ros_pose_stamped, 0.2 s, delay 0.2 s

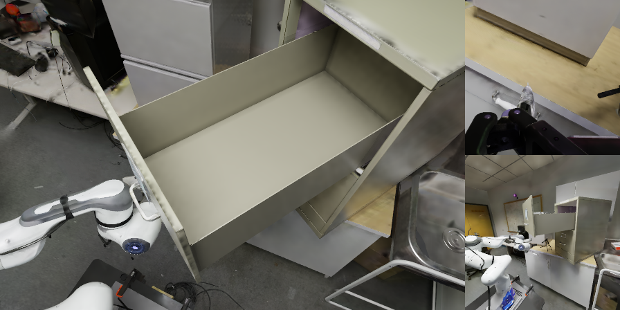R 529 94 168, 87 30 -38, 41 -87 26, 83. Camera 114 -339 1104, 50 23 -83, 44 -90 1
pose: {position: {x: 0.5287, y: 0.0938, z: 0.1678}, orientation: {x: -0.792, y: -0.251, z: -0.556, w: 0.013}}
gripper: {position: 0.0831}

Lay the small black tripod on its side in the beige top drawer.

pose: {position: {x: 0.5776, y: 0.0328, z: 0.1407}, orientation: {x: -0.779, y: -0.258, z: -0.564, w: 0.089}}
gripper: {position: 0.0832}
